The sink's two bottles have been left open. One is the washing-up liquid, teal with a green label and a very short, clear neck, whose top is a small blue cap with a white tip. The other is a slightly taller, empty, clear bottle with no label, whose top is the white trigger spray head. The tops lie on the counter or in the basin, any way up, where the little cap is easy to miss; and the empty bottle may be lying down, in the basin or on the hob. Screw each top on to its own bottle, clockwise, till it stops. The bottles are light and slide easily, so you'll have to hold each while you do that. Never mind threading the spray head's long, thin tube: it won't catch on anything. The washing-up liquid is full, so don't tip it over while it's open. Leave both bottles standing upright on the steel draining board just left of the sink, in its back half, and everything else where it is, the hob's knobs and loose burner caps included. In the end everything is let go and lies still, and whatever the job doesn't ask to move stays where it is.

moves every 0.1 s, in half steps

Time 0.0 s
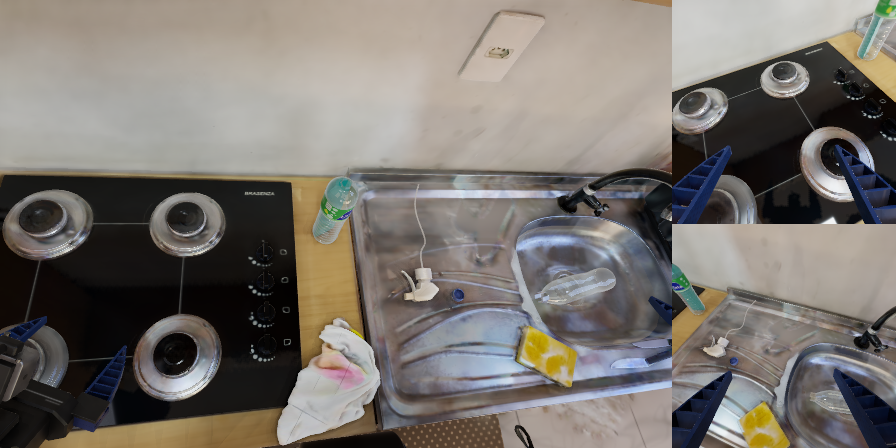C561 R652614292462558572588499547102e662577180 L447647270524557579595503470102e474624169

R507522509493492489500
R516542520488484479500
R529578535477468462490
R538608546468456449490
R540618546469448445494
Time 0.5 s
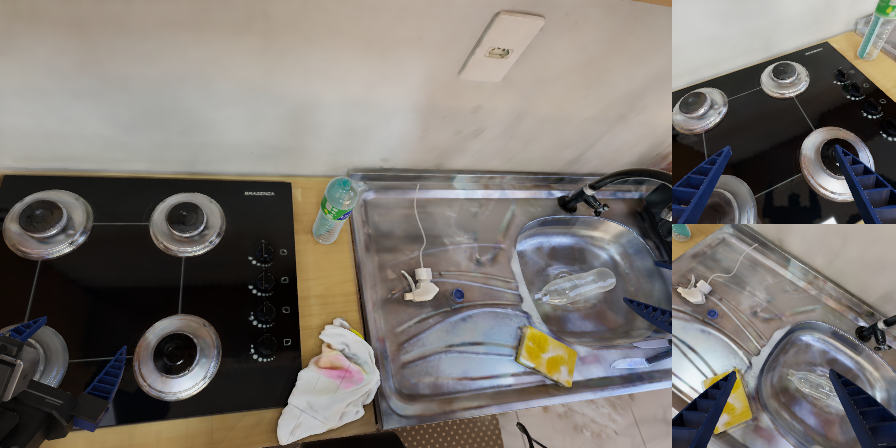C561 R659632300468580551569483570093e673568199 L447647270524557579595503470102e474624169

R545620538473444445500
R549622531479438448500
R554622525481434448500
R560622523479438446500
R562622526477438444500
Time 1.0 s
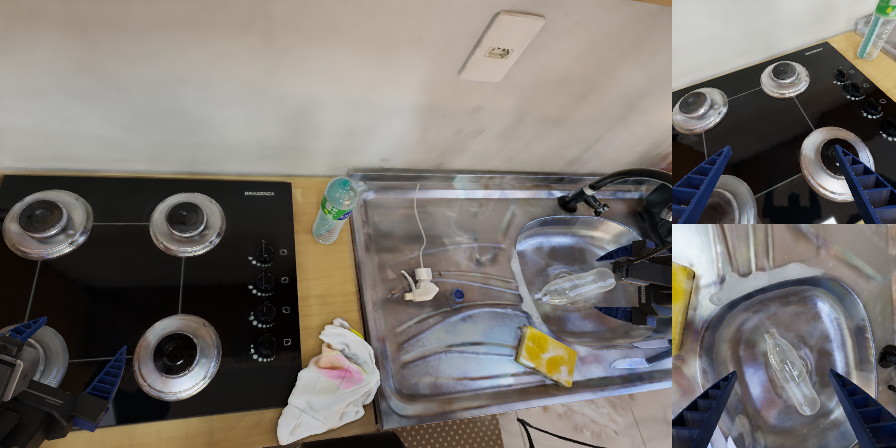C561 R672664310492597523507478597092e674556238 L447647270524557579595503470102e474624169

R562612524475444446500
R565604516475452444500
R543576508482466460500
R524548500488478477500
R518522500495492490500
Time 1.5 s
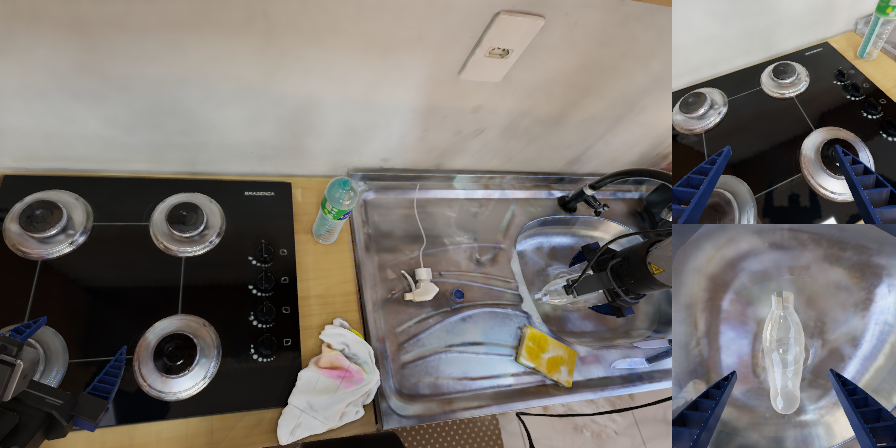C561 R682682314521597511471495596092e656555272 L447647270524557579595503470102e474624169

R506508497
R502500500
hold
hold
R503516506
R507530511
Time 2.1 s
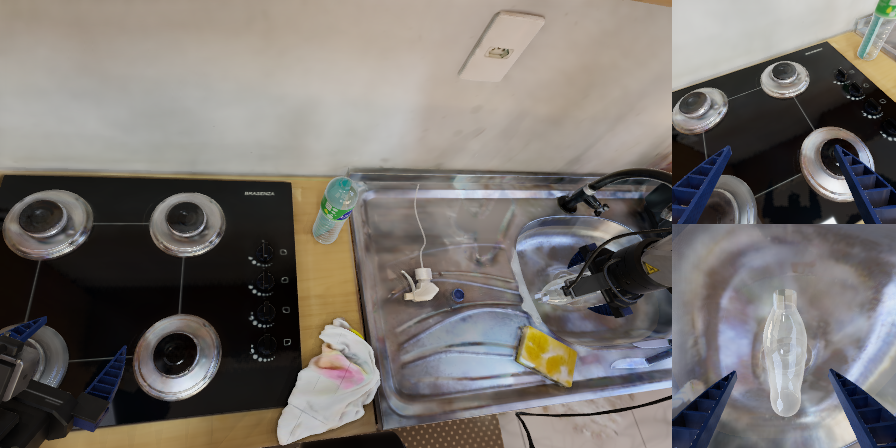C561 R683685315521597511471496596092e656558273 L447647270524557579595503470102e474624169

R511550511
R513562513
R513562507500500500484
R514556503500502500484
R510538501500502500491
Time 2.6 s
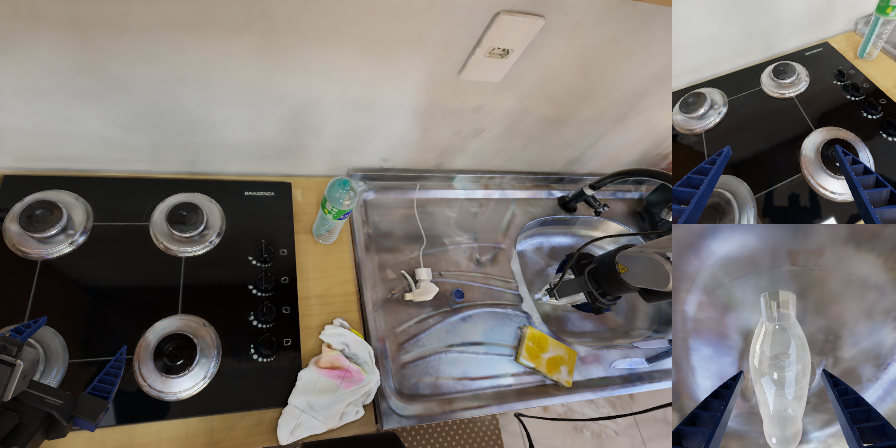C561 R686698317521597511471496596077e655571276 L447647270524557579595503470102e474624169

R506524501
R504512500500500500460
R500504500500500500460
R500500500500500500460
R500500500500500500460
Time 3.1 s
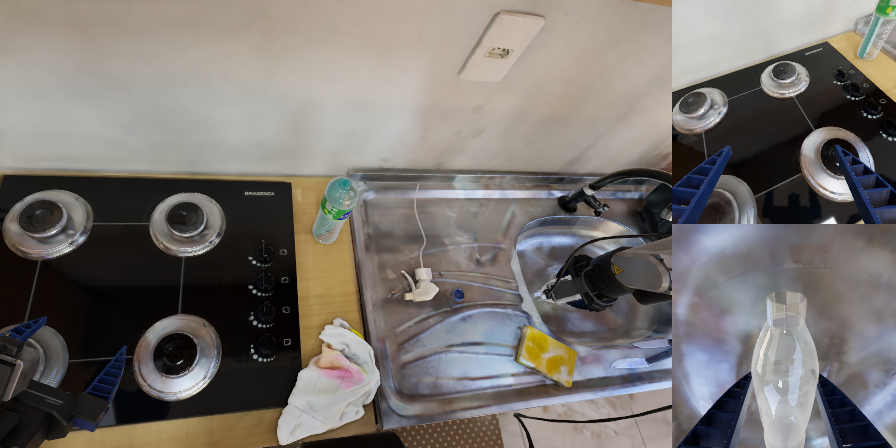C561 R687700317521597511471496596056e655574276 L447647270524557579595503470102e474624169

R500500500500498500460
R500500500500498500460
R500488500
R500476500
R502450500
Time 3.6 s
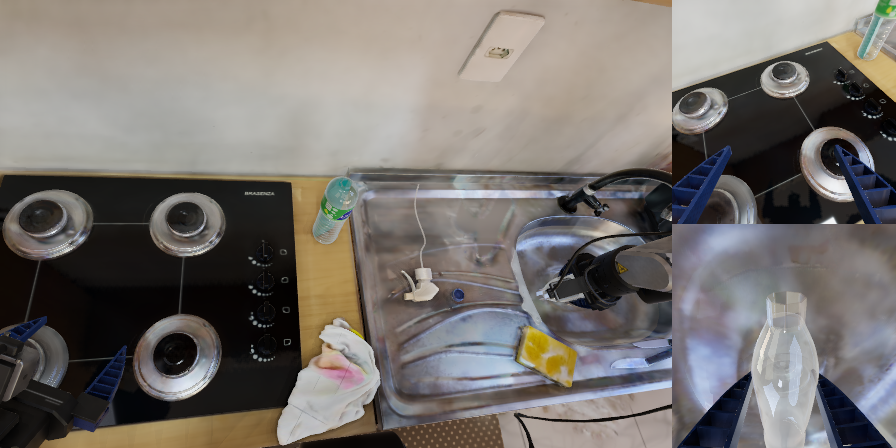C561 R687697317521597511470496595056e656571275 L447647270524557579595503470102e474624169

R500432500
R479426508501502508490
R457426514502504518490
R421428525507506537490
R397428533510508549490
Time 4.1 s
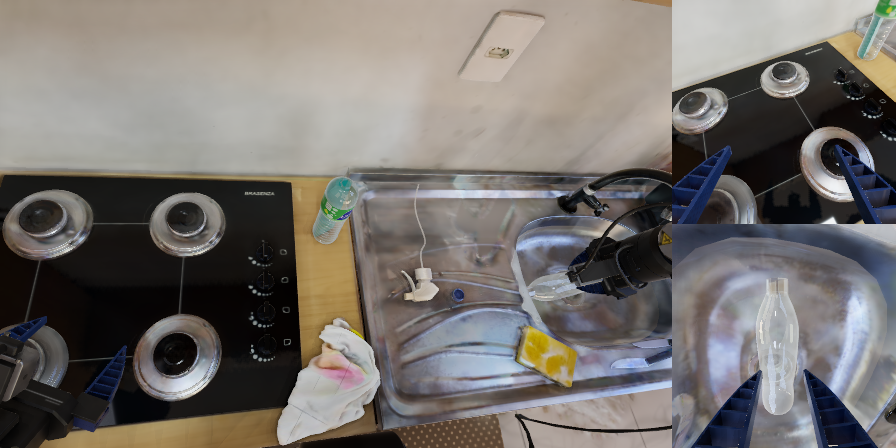C561 R675679320503599512475489596032e662559267 L447647270524557579595503470102e474624169

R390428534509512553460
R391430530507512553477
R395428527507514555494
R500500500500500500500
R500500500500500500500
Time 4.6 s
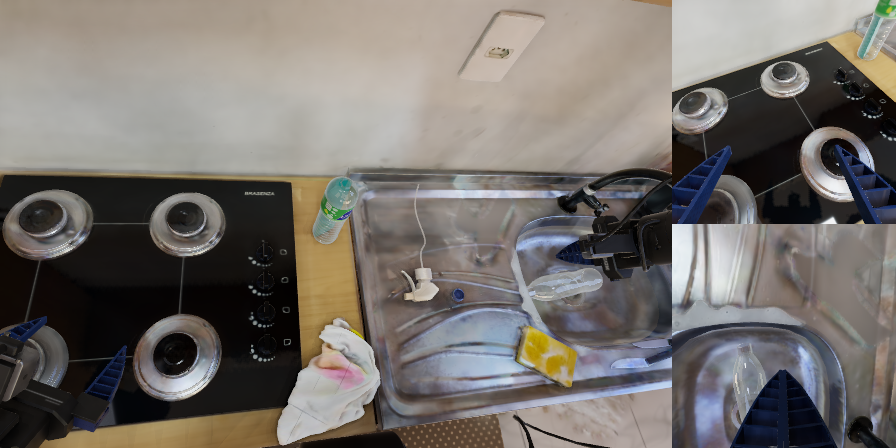C561 R656667324473595516487480597000e667557260 L447647270524557579595503470102e474624169

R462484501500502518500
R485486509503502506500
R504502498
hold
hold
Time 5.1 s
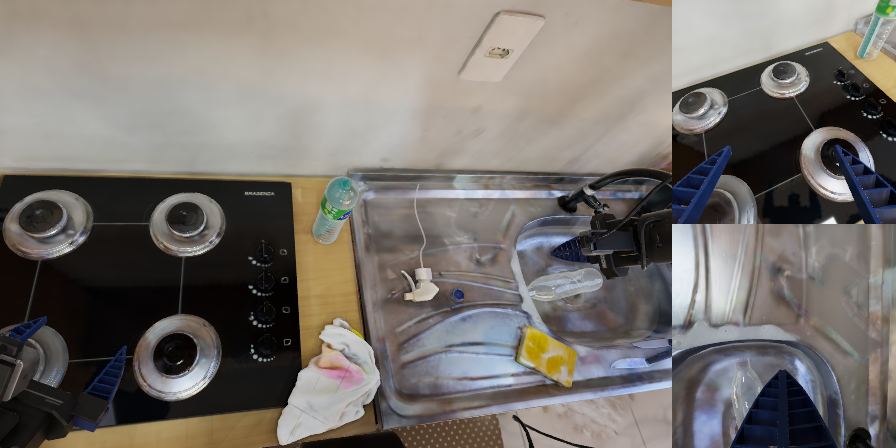C561 R653665325469593518489478597000e667557260 L447647270524557579595503470102e474624169

hold
R528514484493502487540
R553528473488506473540
R567550472491498461540
R573568474492488453540
R565566474488486457540
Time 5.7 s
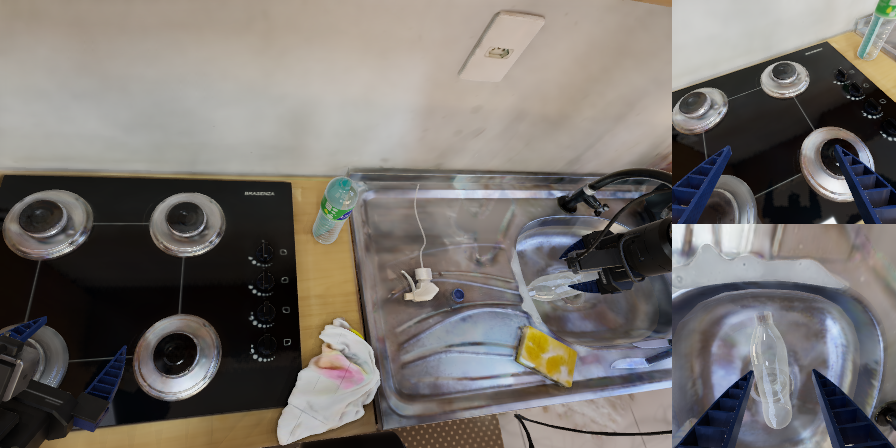C561 R670677319500600510482490598066e664558264 L447647270524557579595503470102e474624169

R554554477487486465533
R533526489494492481517
R510508495499498494506
hold
hold
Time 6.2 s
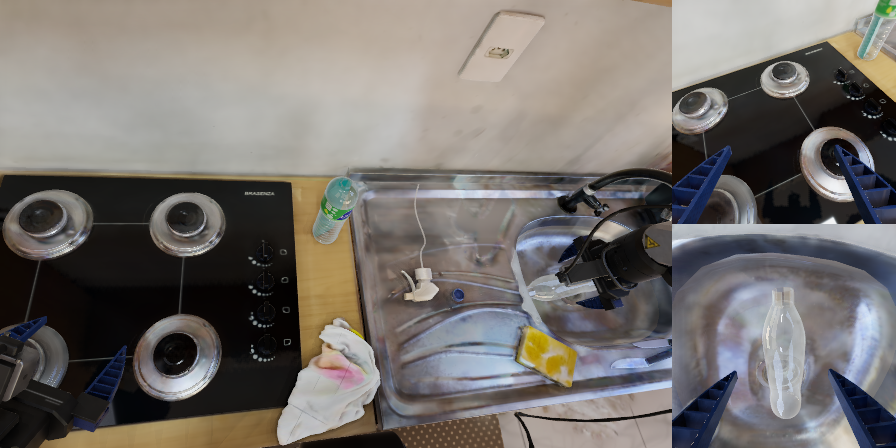C561 R675682316512599506477496597092e660560270 L447647270524557579595503470102e474624169

hold
hold
R502518502
R504536504
R508560505
R510574505500498500500
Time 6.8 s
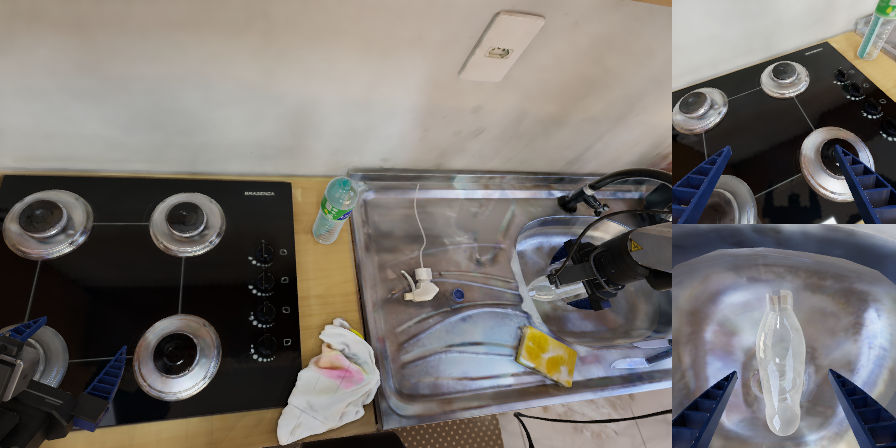C561 R676691318511599507476496597092e658566273 L447647270524557579595503470102e474624169

R512572501498498500484
R512562501498502500484
R508542503500502500491
R504528500
R504512500500500500460
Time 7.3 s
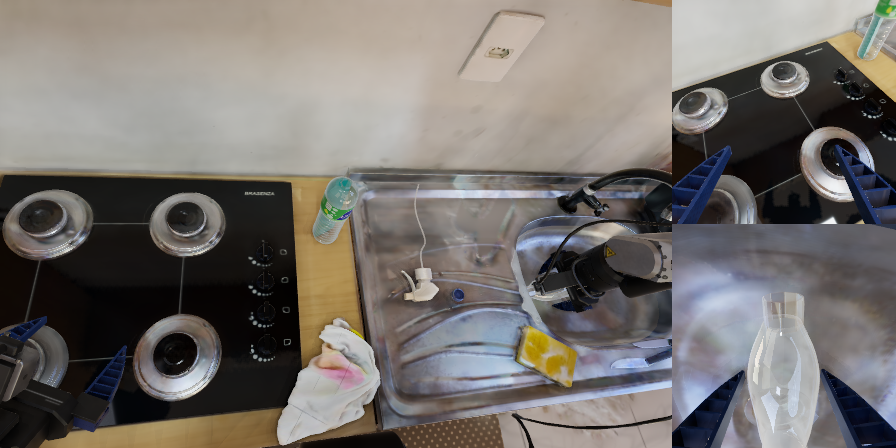C561 R677703318511599506476497597069e656577275 L447647270524557579595503470102e474624169

R500504502500500500460
R502500502500502500460
R500500502500502500460
R500500502502500500460
R500500500502500500460
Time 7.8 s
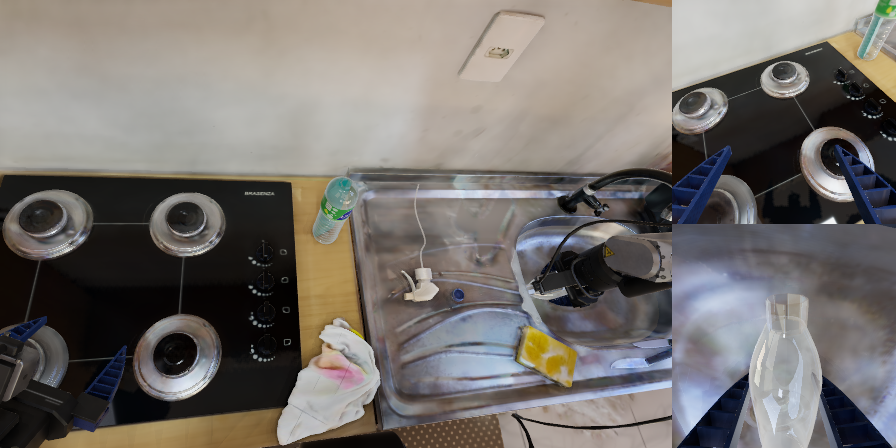C561 R677703319511599507476496597056e656577275 L447647270524557579595503470102e474624169

R500486498
R502472498
R502442504
R502422502
R493412507502502504490
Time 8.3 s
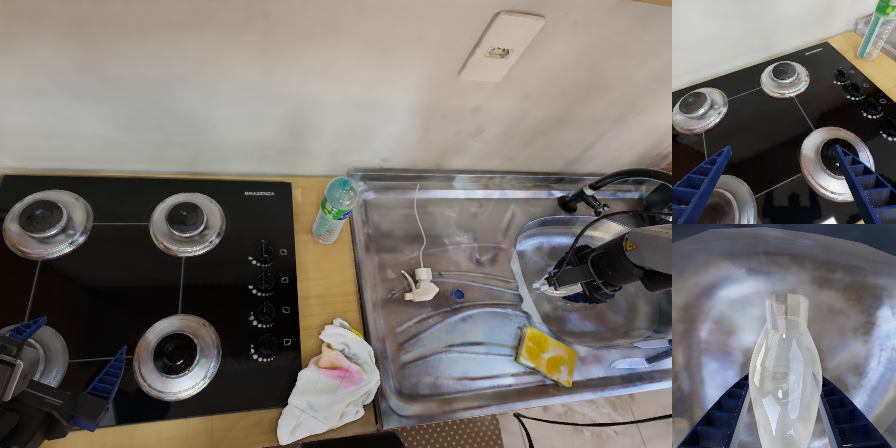C561 R677690318511599505477497597056e659568271 L447647270524557579595503470102e474624169

R485412507503502508490
R453416512512510527490
R421418513516518546490
R404416515517522556490
R400416517519522560490
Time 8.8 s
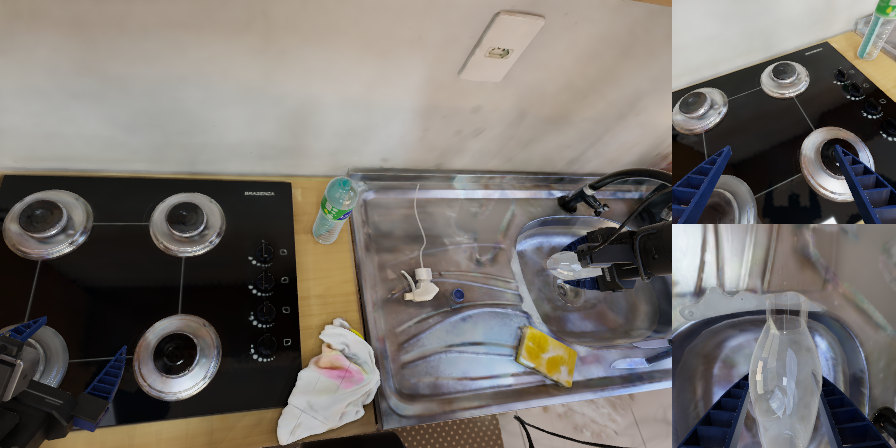C561 R659669320477596516493482598056e668558258 L447647270524557579595503470102e474624169

R402426517513522561490
R402432517507520561490
R401440525503518558490
R399448525499516560490
R395460527497512560490
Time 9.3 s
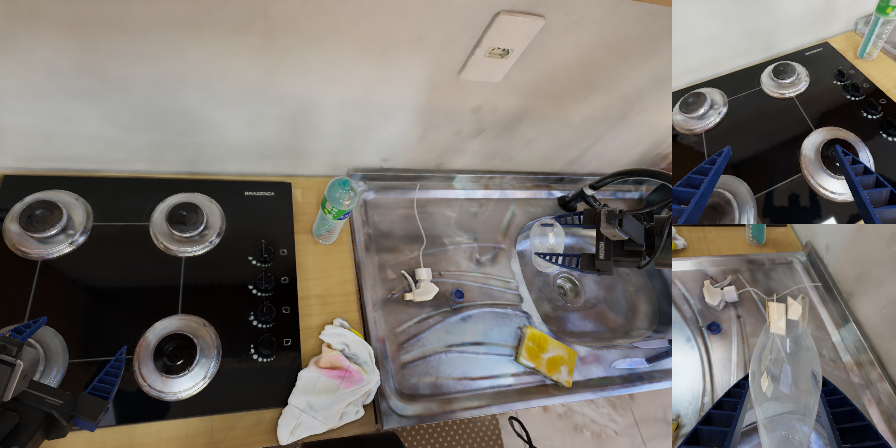C561 R630651326430566528521483596056e670561256 L447647270524557579595503470102e474624169

R397468527497510560490
R397480525499510560490
R400492523501510560490
R410506518499508556490
R420514517499506550490
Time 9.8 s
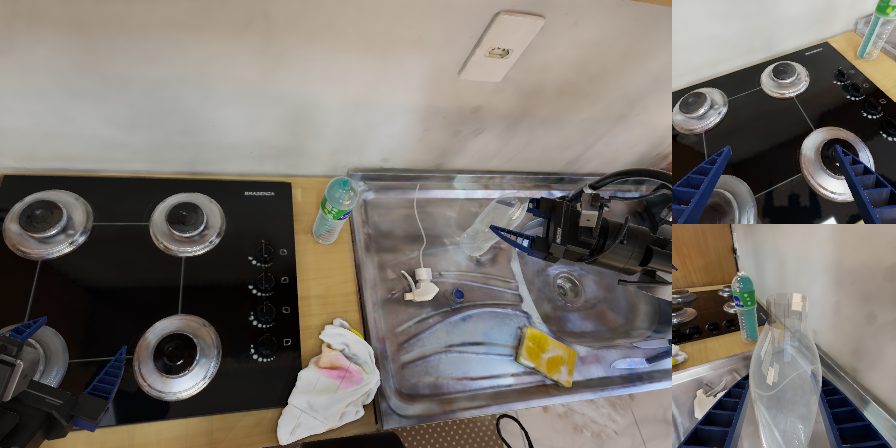C561 R603645334408520535535498594056e665578265 L447647270524557579595503470102e474624169

R455528510500504526490
R486540501499502506490
R502530502
R500520500e485510515
R502514500e489502513
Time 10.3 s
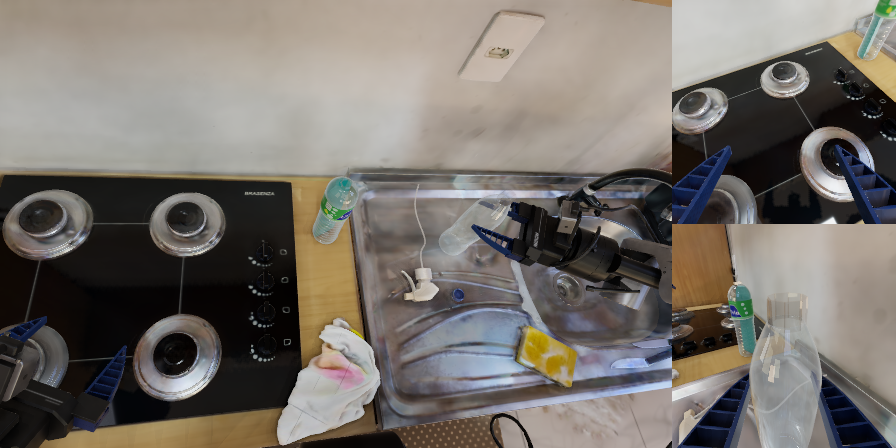C561 R599650335407511536536500593056e660588268 L447647270524557579595503470102e474624169

R500514496
R502514496
R504514496
R502512496
R502512496
R504512496
R504512496
R504512496
R504512496
R504512496
R504512496
R504512496
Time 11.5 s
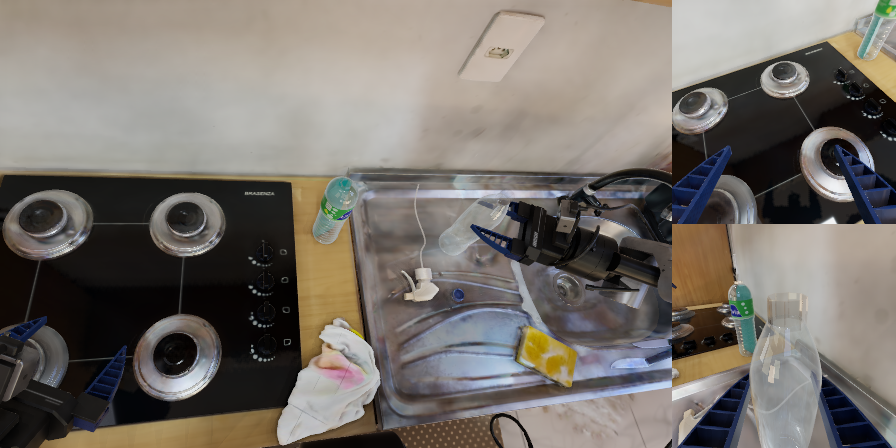C561 R599650335407511536536500593056e660588269 L447647270524557579595503470102e474624169

R504512496498500498535
R504512496498500498535
R502510496498500498528
R498496502500500500509
R498496500
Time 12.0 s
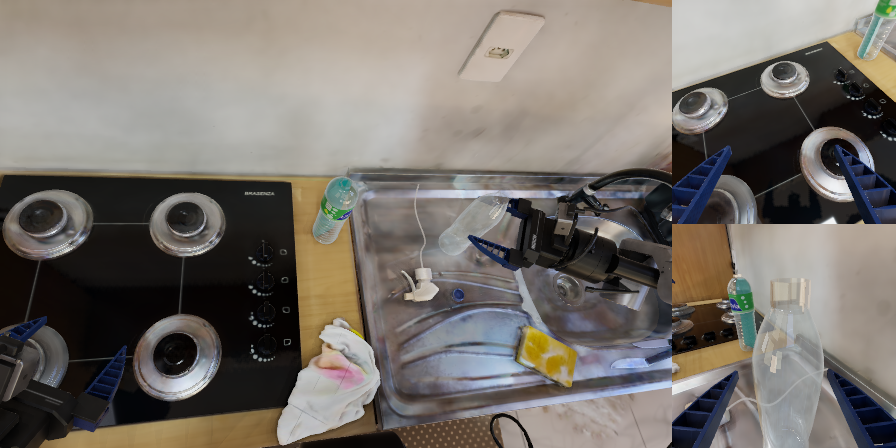C561 R600652334408513536536500593089e660589269 L447647270524557579595503470102e474624169

R500496500
hold
hold
R517496493
R533494487
R563492474503500494500
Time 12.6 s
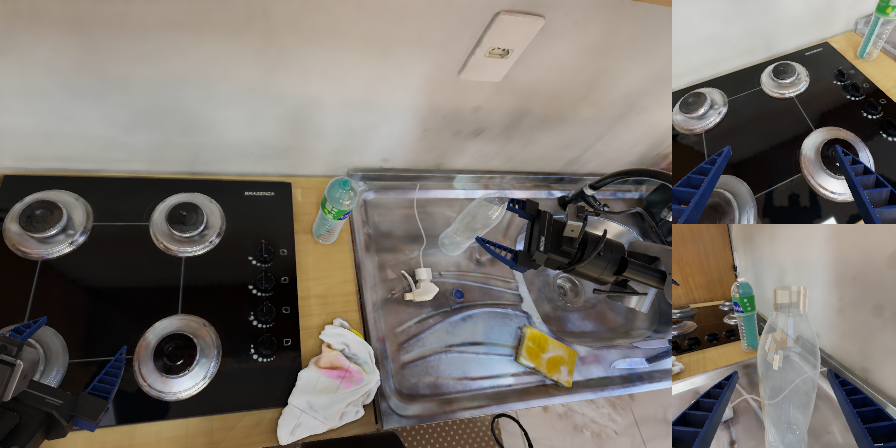C561 R604650332407513535536499593089e662586267 L447647270524557579595503470102e474624169

R582488461505498490500
R563470443517488467460
R534456431531480445460
R499446440543470446472
R479464446545462444491
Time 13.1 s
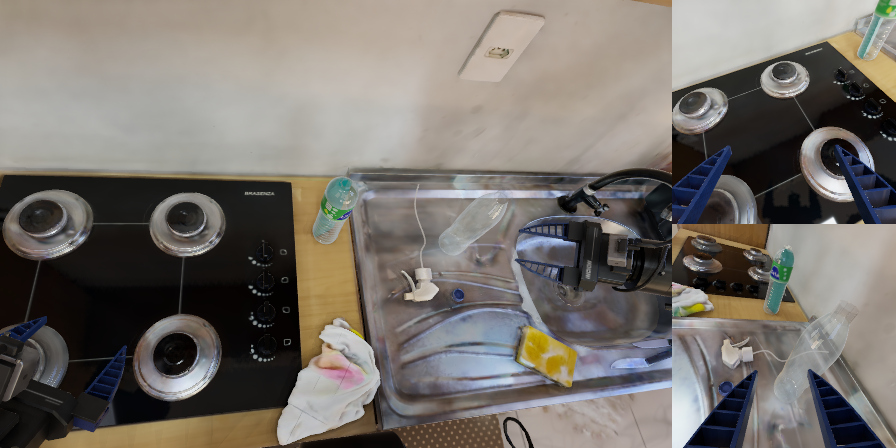C561 R614645316413543525510466593049e671564255 L447647270524557579595503470102e474624169

R455496460547450448500
R442514477550440452500
R433530486546438454500
R431534490542436456500
R432536494536436453500
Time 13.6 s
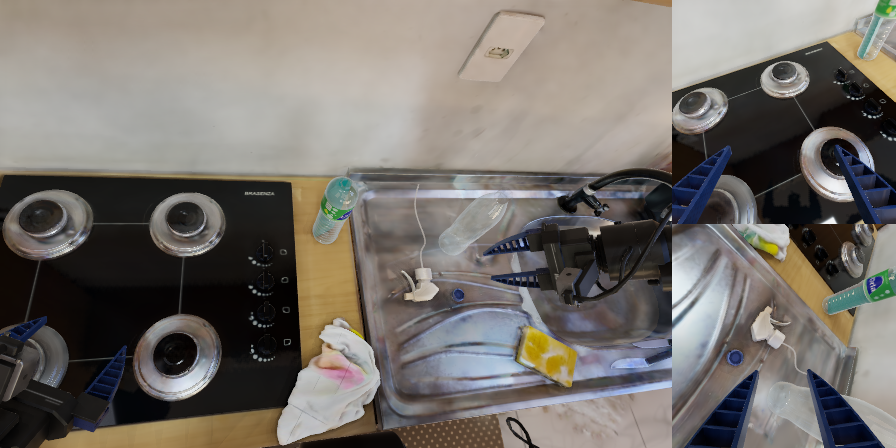C561 R602653310434575506442444560049e668557257 L447647270524557579595503470102e474624169

R438538498535436451500
R437538504532434453500
R441542507529434450500
R447538505524442454500e387458590
R453534504522448458500e377458577
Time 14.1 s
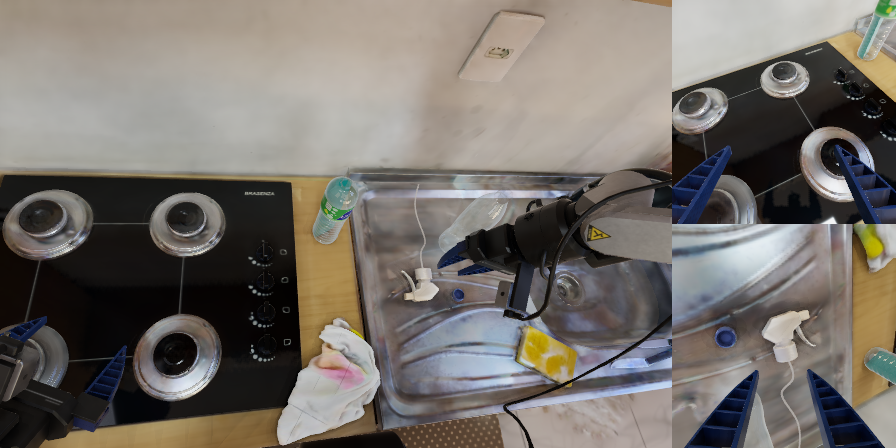C561 R589665312472596502404472503049e649551276 L447647270524557579595503470102e474624169

R474524504515464469500
R480514498508476483500
R494508499503490492500
hold
hold
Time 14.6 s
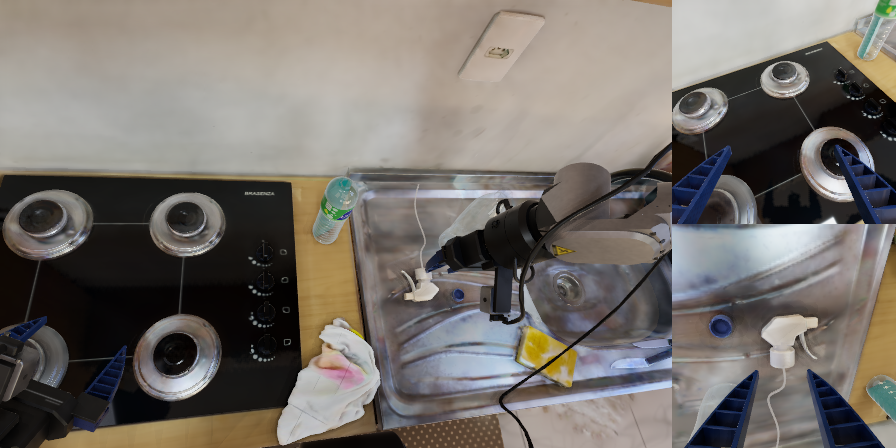C561 R586667312483598504402483488049e637548283 L447647270524557579595503470102e474624169

hold
R498516504500500500495
R493530505500502500495
R491546505 Le488474481
R489556507 Le486468475
R494554503 L502504496
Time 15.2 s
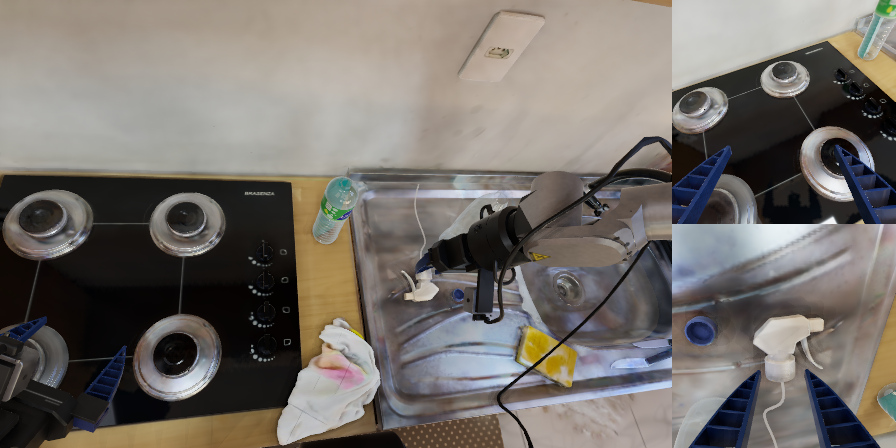C561 R583677314482598505402483489044e632553287 L447647270524557579595503470102e472621166

R496546500 L500500500
R498530500
R498520500e506524505 Le489476483
R498510500500500500460e510518501 Le489478485
R496502500500502500460 L500504498
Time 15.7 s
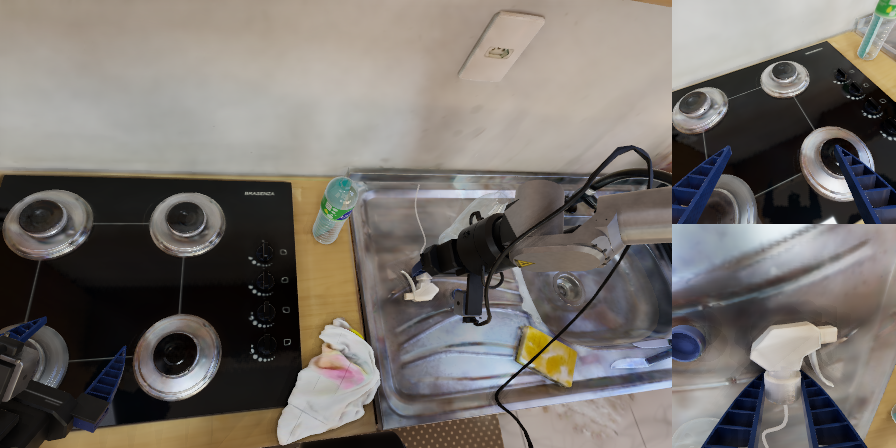C561 R583683314483598505402484489031e631559288 L447647270523557579595503470102e471619165

R498502498500502500470
R498500498500498500470
R498500496500498500470
R502486496 L522498506498504500500
R504470496 L541496514498510502500
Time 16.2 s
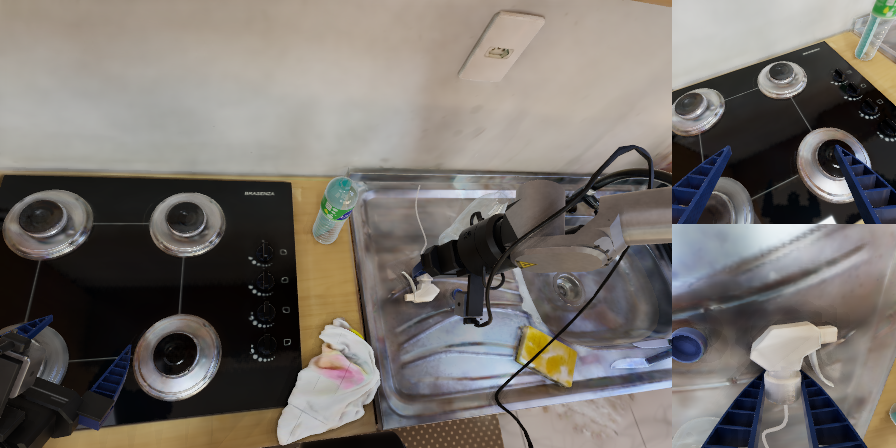C561 R583681314484599504402484489031e633557287 L449647271525557578595503468102e470619165

R508440499497506506490 L580492527496520504489
R508418497495512510490 L609490538494526501489
R508412499488532523490 L623488543494530503494
R504414496478550538490 L623490543494532503500e442492541
R510416499474562544490 L625490543494532503500e435492554
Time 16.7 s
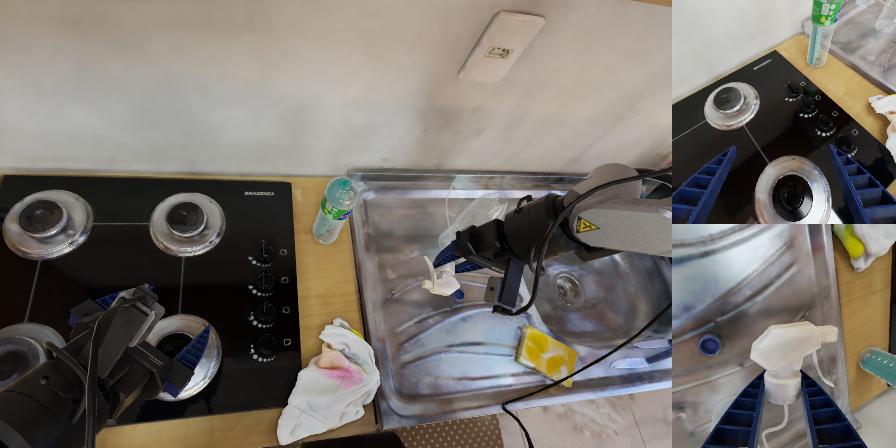C561 R585661311464593498409465520031e649552276 L477645281541563566585501447092e461618173

R510418499472566546490 L625490541494530503500
R513414507472562548490 L627488542498530500500
R517412514469560549490 L627492540500528498500
R523406534471558550490 L627494540502526496500
R526402543471556550490 L629494538505524494500
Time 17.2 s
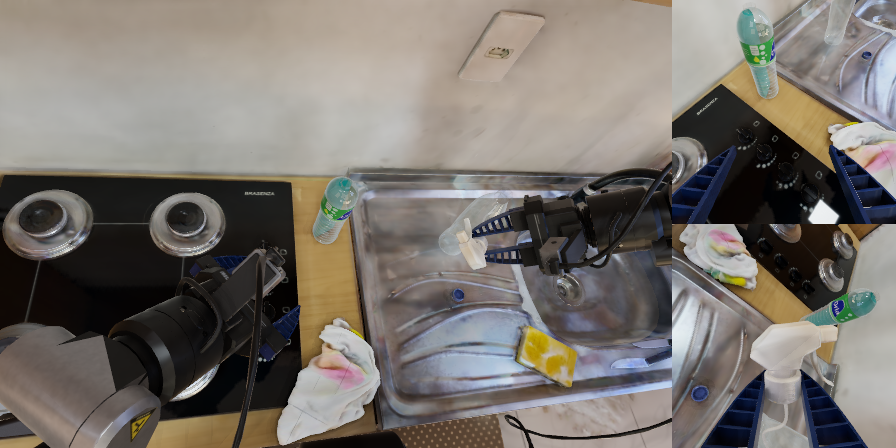C561 R587636314425566505458447574031e666554259 L509643292555563554570500429092e452623196

R529400553471554550490 L627496538507522493500e507530595
R533400559473550552490 L627498538509520491500e524534591
R535422557471546554490 L627500536509518489500
R536448551467542555490 L629500536509516487500
R536484545465538559490 L627500540511514485500
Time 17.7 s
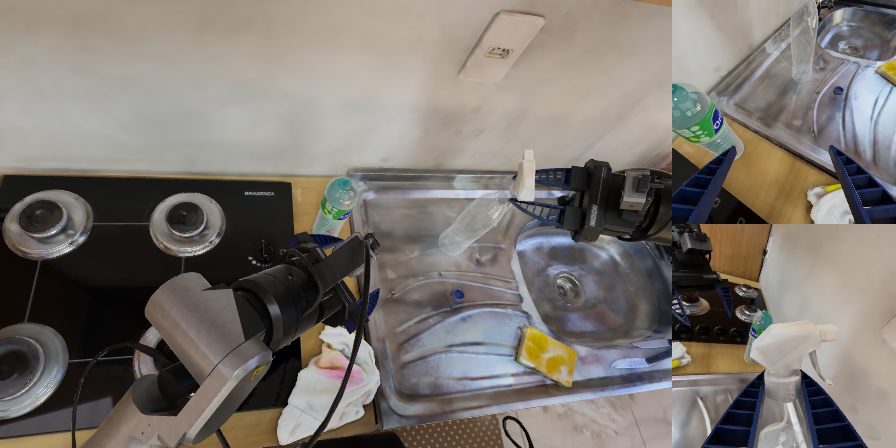C561 R594614329407525529520467592031e670557254 L541644302569553549558500419092e462633217

R535510539464532561490 L627500542512512483500
R534540527465526551490 L622504545512508481500
R528548523470520541490 L620506551512508479500
R515548509484510523490 L615508557512506477500
R504546500495502506490 L611508562514502477500e579514535
